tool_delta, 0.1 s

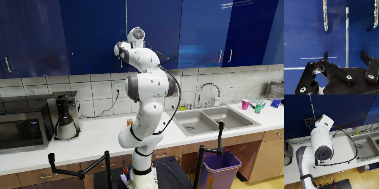R -100 103 1320, -23 25 94, -97 0 -24, 87. Camera 886, 0 36 93, 100 0 0

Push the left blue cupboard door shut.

R520501447500501500499
